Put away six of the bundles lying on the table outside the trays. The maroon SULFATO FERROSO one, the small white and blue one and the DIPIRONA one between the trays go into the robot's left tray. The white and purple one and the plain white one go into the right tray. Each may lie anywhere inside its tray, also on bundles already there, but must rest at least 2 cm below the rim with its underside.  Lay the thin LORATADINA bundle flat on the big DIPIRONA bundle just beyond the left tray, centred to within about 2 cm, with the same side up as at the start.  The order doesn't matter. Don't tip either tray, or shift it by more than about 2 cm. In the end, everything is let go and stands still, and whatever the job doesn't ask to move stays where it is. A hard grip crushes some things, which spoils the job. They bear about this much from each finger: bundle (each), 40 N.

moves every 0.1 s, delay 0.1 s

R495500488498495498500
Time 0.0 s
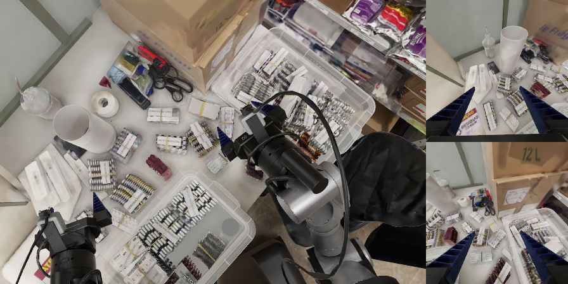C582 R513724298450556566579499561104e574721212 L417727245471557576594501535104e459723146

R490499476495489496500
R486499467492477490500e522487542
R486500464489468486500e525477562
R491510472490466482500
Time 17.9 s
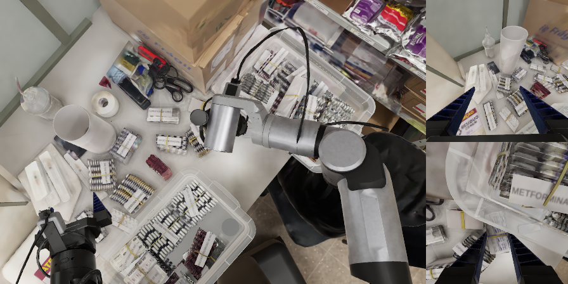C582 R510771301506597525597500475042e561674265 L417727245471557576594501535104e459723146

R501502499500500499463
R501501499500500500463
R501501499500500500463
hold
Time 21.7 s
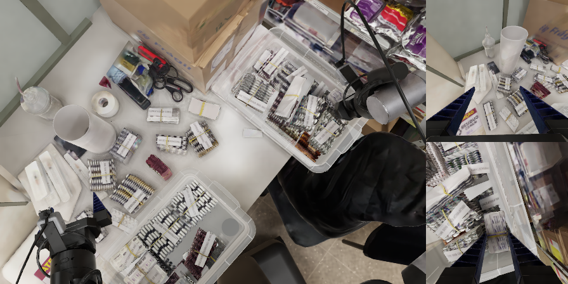C582 R590758312487597522585500552046e617651249 L417727245471557576594501535104e459723146

R498498503
R497497503
R497497503
R498498502
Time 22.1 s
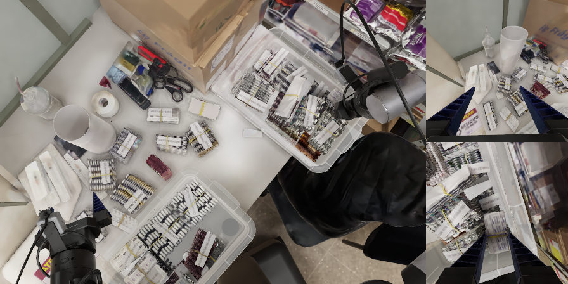C582 R590758313487597522585500553046e617651249 L417727245471557576594501535104e459723146

hold
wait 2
R499488500
R498476500
R484466504
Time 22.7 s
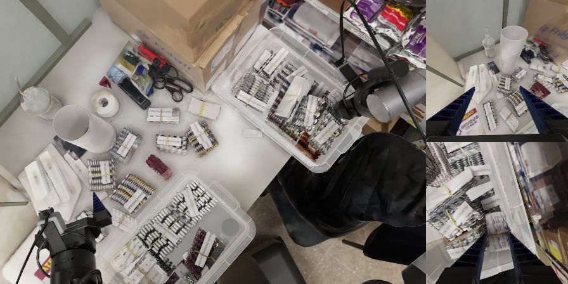C582 R590754313487597522585500553046e617650249 L417727245471557576594501535104e459723146

R470464505
R450474507499499500500
R439487508
R430496500498498500500
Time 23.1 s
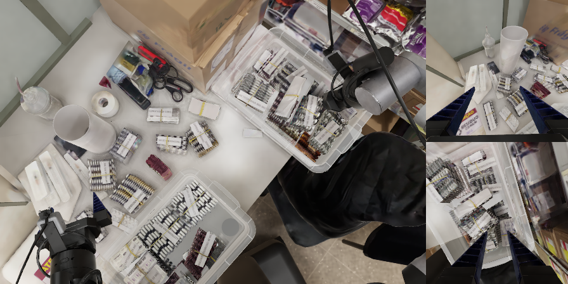C582 R576743314488597521585500552046e613648252 L417727245471557576594501535104e459723146

R433498494
R433499486498499499509
R435500480498499498509
R436500477498498498519e465520516
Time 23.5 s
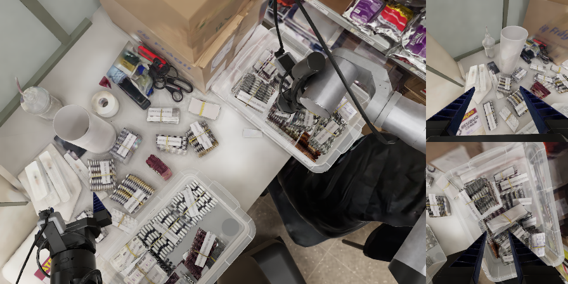C582 R545742310489598518585500552054e598655261 L417727245471557576594501535104e459723146

R438500475498498499515e462521514
R438500473498499500520
R439500472498499499513
R439505472498499499509
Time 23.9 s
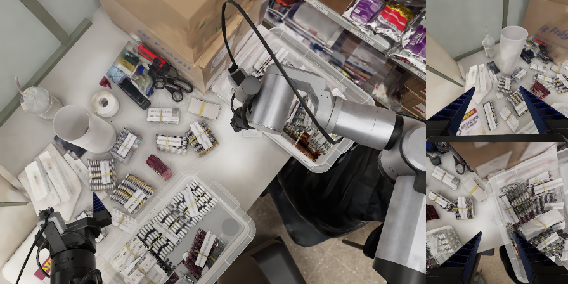C582 R519743298491599514584500554079e581662266 L417727245471557576594501535104e459723146

R441511473
R450524477499500498500
R458534480e455527492
R477535489e473526491
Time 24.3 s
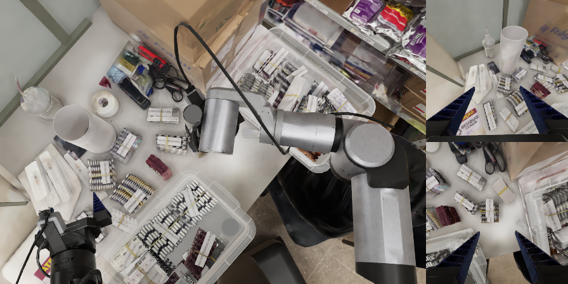C582 R499749289492599513584500555081e565667267 L417727245471557576594501535104e459723146

R491532493
R500518500
R501507498
hold
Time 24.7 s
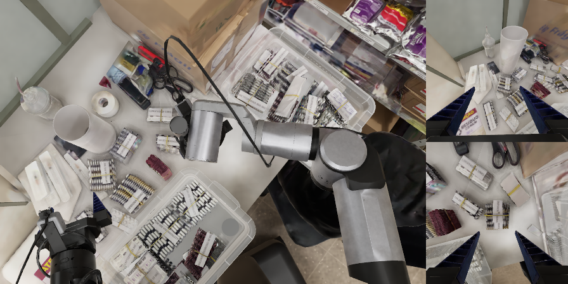C582 R494758287492599513584500554081e558674264 L417727245471557576594501535104e459723146

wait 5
R501511500
R500521501
R501527499
R501527500
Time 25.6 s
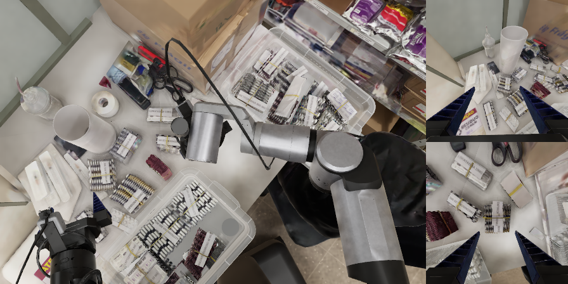C582 R494764287492599513584500554081e557677264 L417727245471557576594501535104e459723146

R502522500
R502516500
R500511500
R500510499
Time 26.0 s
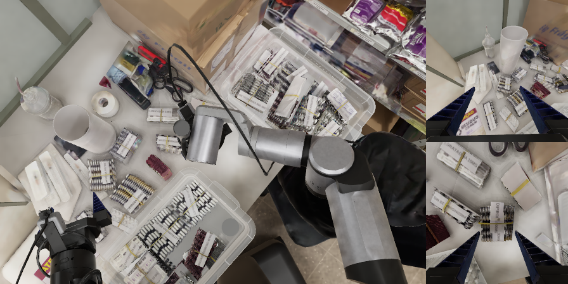C582 R495772287492599513584500554081e556680262 L417727245471557576594501535104e459723146

R500506500
R501502500
R500500500499499500460
R500500500499499500460
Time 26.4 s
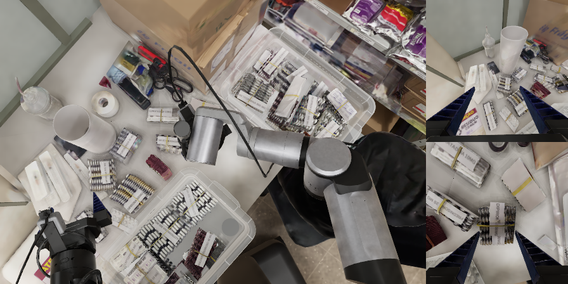C582 R495774287493599512584500554075e555681261 L417727245471557576594501535104e459723146

R500500500500500500460
R499500500500500500460
R500500500500500500460
R500500500500500500460
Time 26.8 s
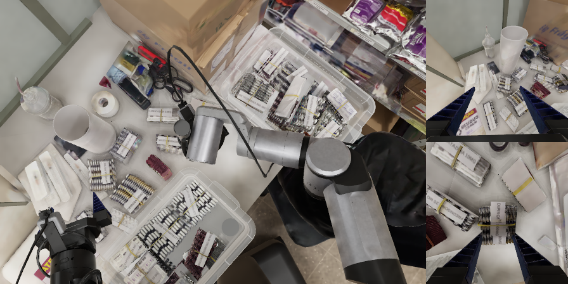C582 R495774287493599512584500554064e556681262 L417727245471557576594501535104e459723146

R506494499
R511487498
R513471499
R509457498499501500490
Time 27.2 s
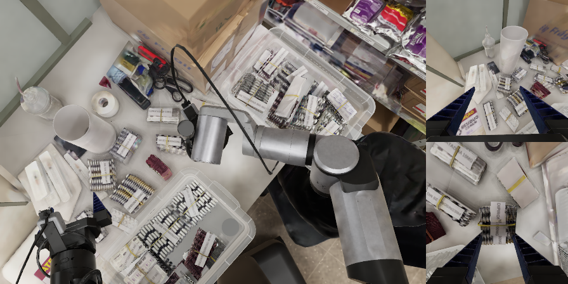C582 R498770286493599512584499554064e559679263 L417727245471557576594501535104e459723146

R503440501500511501490
R500432501501521501490
R497431498502526501490
R495436493501529501490e497479504
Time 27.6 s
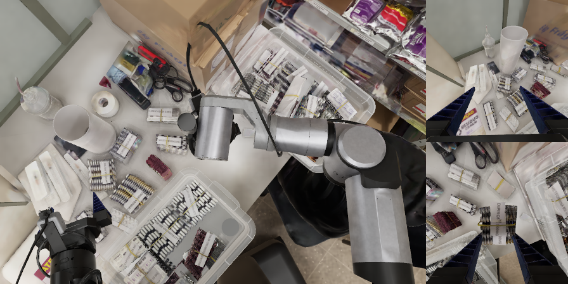C582 R501744285497599513596499529064e563668267 L417727245471557576594501535104e459723146

R489452475501531501490e489486502
R482467459501532501490
R478484444500532501490
R477493439500535501490
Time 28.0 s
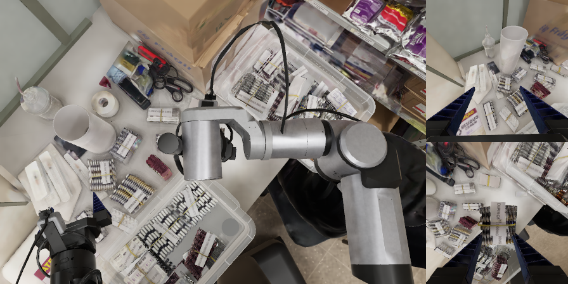C582 R495729270503599514598500478064e556664266 L417727245471557576594501535104e459723146

R477499436500533500490e465496492
R476498437500530500490e462492490
R482508452501521500490
R487518463500514500490
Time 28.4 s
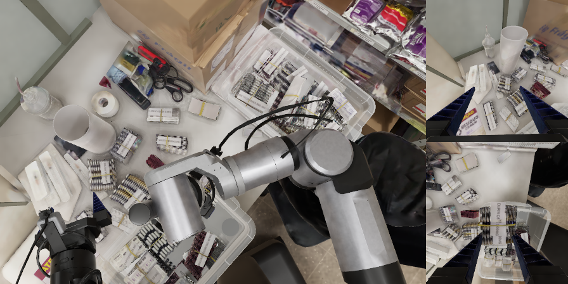C582 R487730248508599511580500440064e545664264 L417727245471557576594501535104e459723146

R494538481500508499490
R498553493500503499490e497515495
R503553499e501513497
R503543502
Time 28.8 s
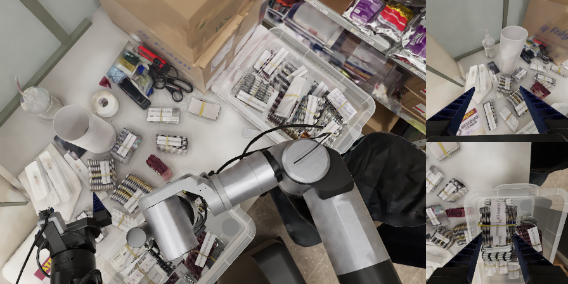C582 R485746240509599510573500432064e540670260 L417727245471557576594501535104e459723146

R502531500
R502522499
R500515500
R500512500
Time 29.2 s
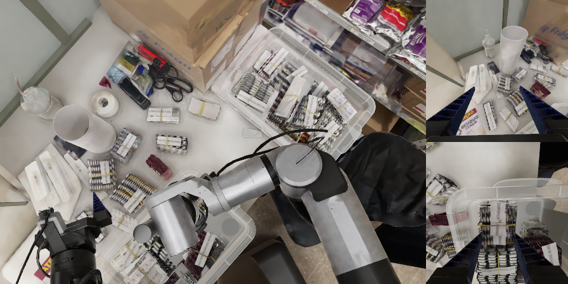C582 R485757241510599510573500432064e540675259 L417727245471557576594501535104e459723146

R500507500500500500514
R500503499500500500510
R500501500500500500508
hold
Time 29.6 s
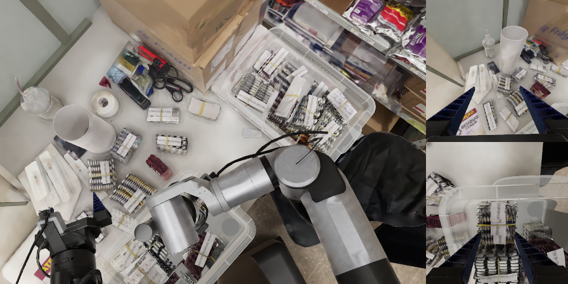C582 R485760241510599510573500432073e540676258 L417727245471557576594501535104e459723146

hold
hold
R500488501
R500475502
R500460519504497499500
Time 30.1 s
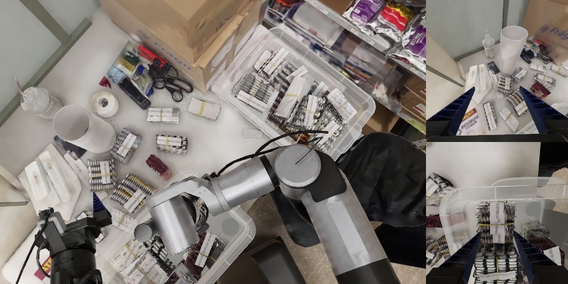C582 R486756241510599510573499432073e540673259 L417727245471557576594501535104e459723146

R503453534506494497500
R504462552509492495500
R506475564511491494500
R509488570513490493508
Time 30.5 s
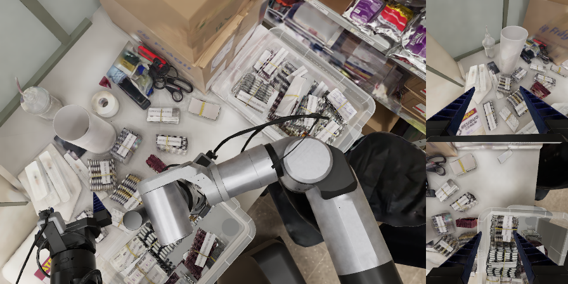C582 R487741260515596523581501442073e541664262 L417727245471557576594501535104e459723146

R510493571514489493508e500482502
R510498570514488493520e501487502
R510499573515488494516
R510510568514489494517
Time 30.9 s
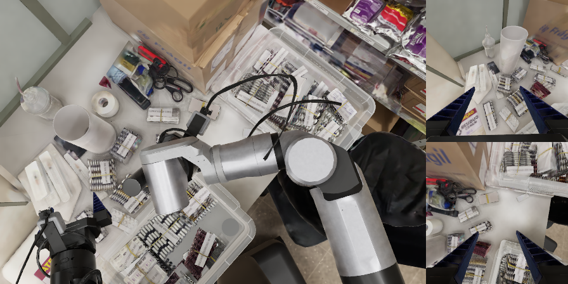C582 R491740289517588545591503459094e541660262 L417727245471557576594501535104e459723146

R510519566513490495509
R509536550510492496505
R508548538509493497500
R505545518505496498500
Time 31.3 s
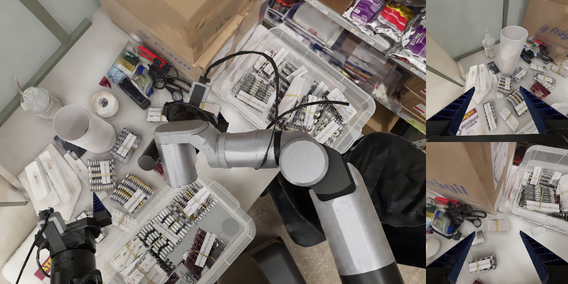C582 R492753311514578561596505473102e541666261 L417727245471557576594501535104e459723146

R505535508502499498500
R501517503e499517494
R502506501e503509498
hold
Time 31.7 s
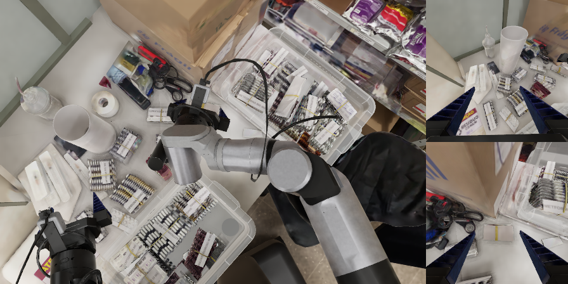C582 R494762314514576563597503474102e539674259 L417727245471557576594501535104e459723146

hold
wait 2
R500509499
R500519499
R501525499
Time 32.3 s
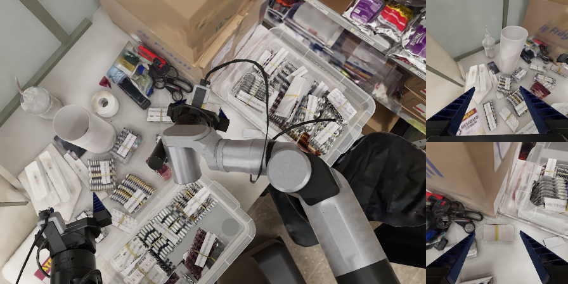C582 R493764313514577563596504473102e539675258 L417727245471557576594501535104e459723146

R502525501
R501520501
R501515501
R501511501
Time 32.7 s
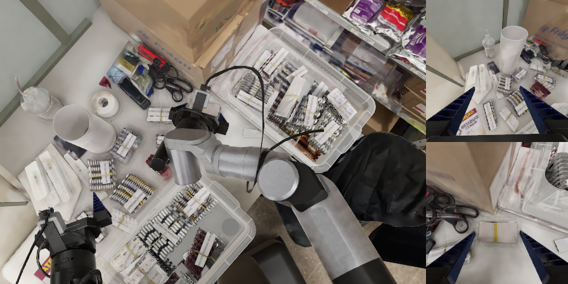C582 R493773313514577563596504473102e536681254 L417727245471557576594501535104e459723146

R501510501
R501505501
hold
R501500501500499500460
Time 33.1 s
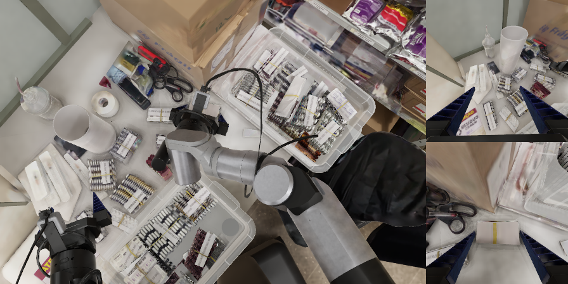C582 R494776313514577562596504473102e535683252 L417727245471557576594501535104e459723146

R500500501500499500460
R500500501501500500460
R500500500501500500460
R500501499500500500460
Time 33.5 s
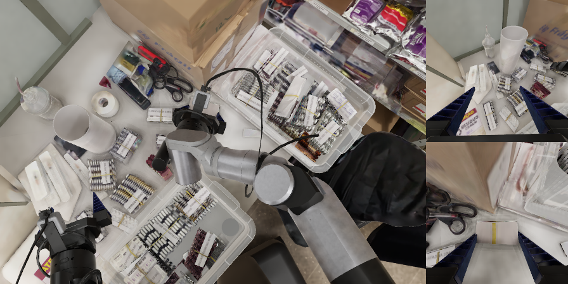C582 R494776313514576563596504474086e535683252 L417727245471557576594501535104e459723146

R500500500500500500460
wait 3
R499493495
R498486490
R494471483
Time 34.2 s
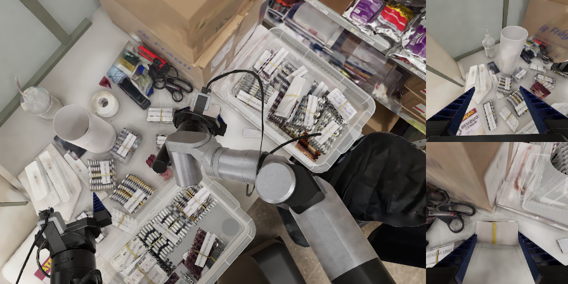C582 R494774311515576563596504473086e537680254 L417727245471557576594501535104e459723146

R492460477
R492448472500497501490
R496441470500497501490
R508442482500497501490e527473518
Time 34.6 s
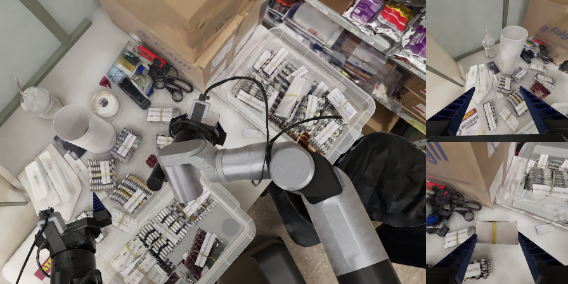C582 R494755301514576563596503474086e544671261 L417727245471557576594501535104e459723146

R518447494500496501490e534475517
R535464514
R543476528500497500490
R550489539500497500490
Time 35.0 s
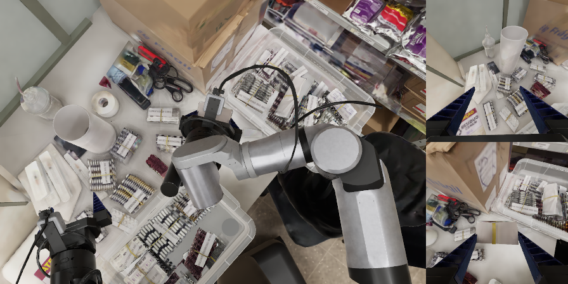C582 R504740304512576564597504477086e557662267 L417727245471557576594501535104e459723146

R550497542500497500490
R552501544500498500490e551498498
R552501544500498500490e547501494
R552506544
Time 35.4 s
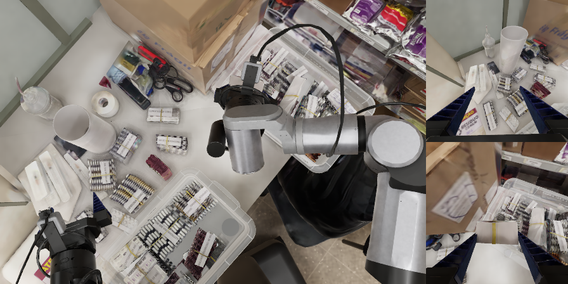C582 R525738321509576564598504482086e577658268 L417727245471557576594501535104e459723146

R551510545500499500490
R546524540500498500490
R543536535
R529542521
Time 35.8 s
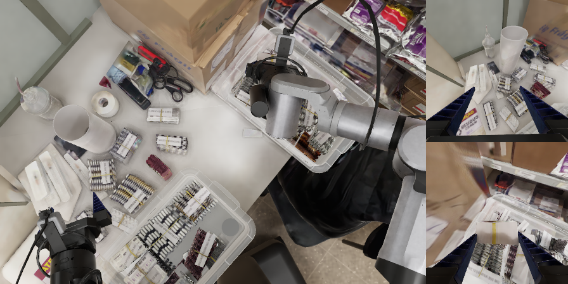C582 R543745339506576564599505485086e588660265 L417727245471557576594501535104e459723146

R517539512e496527497
R504530504e496523497
R504521501
R500513501
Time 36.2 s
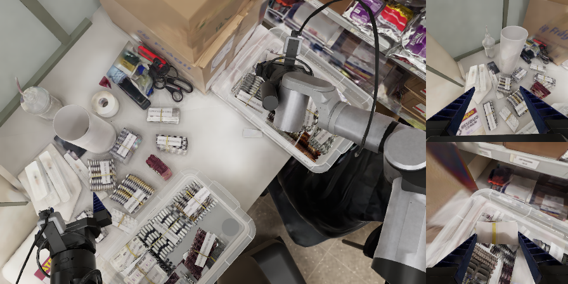C582 R550759343507577564599504485086e588668264 L417727245471557576594501535104e459723146

R500511500
R499507501500499500514
R499504500500499500511
R500502499500500500509
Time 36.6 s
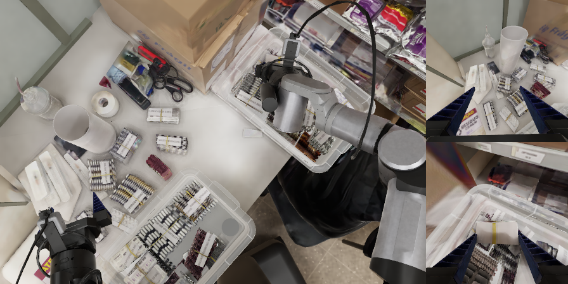C582 R549763344506576564599504485096e587671264 L417727245471557576594501535104e459723146

hold
hold
hold
hold
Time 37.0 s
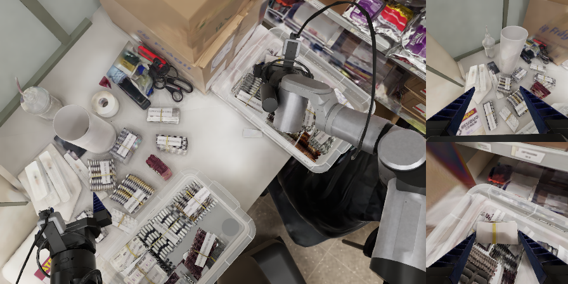C582 R549763344506576564599504485096e587671264 L417727245471557576594501535104e459723146

hold
hold
R499490493
R498479486
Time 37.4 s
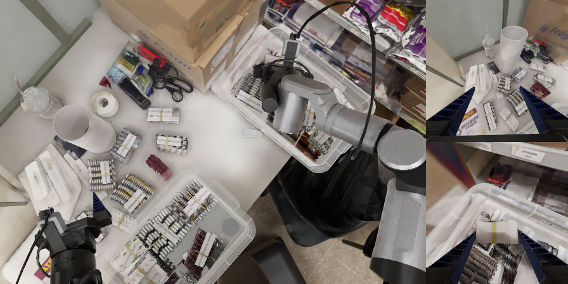C582 R550763343507577564599504485096e588670264 L417727245471557576594501535104e459723146

R494460475500495500500
R489448467500490500500
R482449457500487501500
R476454451499484501500
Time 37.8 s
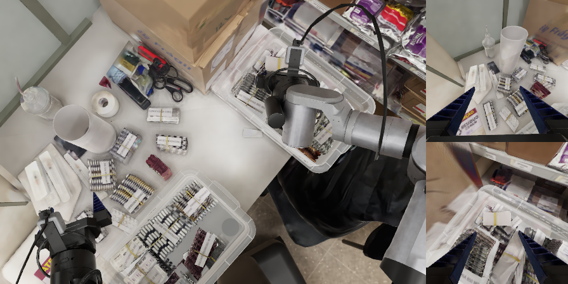C582 R548748331502577564600503493096e597660262 L417727245471557576594501535104e459723146

R467469447499482500500
R459481446499481500500e506499497
R446492456498480500500e490512505
R437497469499480500500
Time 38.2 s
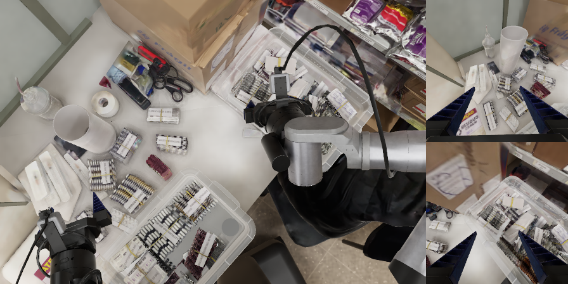C582 R534737310487579561598502518096e601654260 L417727245471557576594501535104e459723146

R431497485499480500500
R429496495500479499500
R429496505500480499495
R430498508499480499495
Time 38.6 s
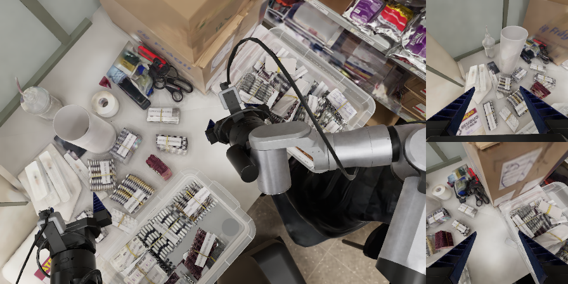C582 R506737302471580552588501547095e587660265 L417727245471557576594501535104e459723146

R431498514500482500495e452514506
R431500515500483500500e449516502
R434511513500485500500
R437520515501486500500
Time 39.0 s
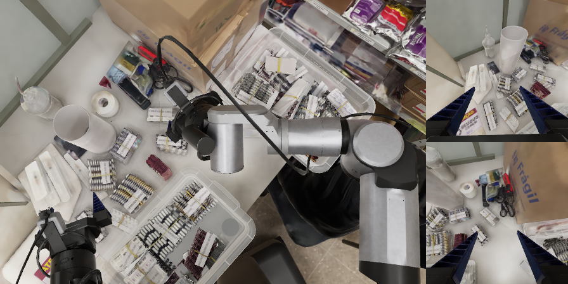C582 R477739305458581541571501571090e567666267 L417727245471557576594501535104e459723146

R454538512500488499500
R468549512500491499500
R487546508500496499500
R498536506
